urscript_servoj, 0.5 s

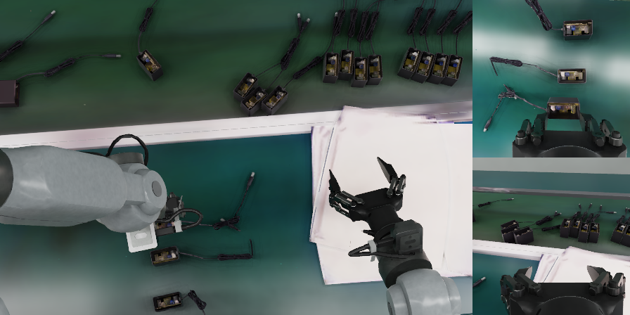R joints -95 80 33 120 6 -30 -6, 416 -205 103, 81 15 -57, 18 -98 0, 89. L joints -47 -73 129 -109 5 1 21, 352 141 76, 1 -9 -100, -13 99 -9, 50. Camera 166 25 1252, 24 -2 -97, -8 -100 0
servoj([-1.6524, 1.3910, 0.5690, 2.0863, 0.1055, -0.5280, -0.1112]) # right
rq_move(0) # right
servoj([-0.8158, -1.2680, 2.2535, -1.8943, 0.0787, 0.0100, 0.3679]) # left
rq_move(112) # left

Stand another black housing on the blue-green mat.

servoj([-0.6884, -1.2571, 2.2314, -1.8036, 0.1344, 0.0343, 0.3784]) # left
rq_move(231) # left
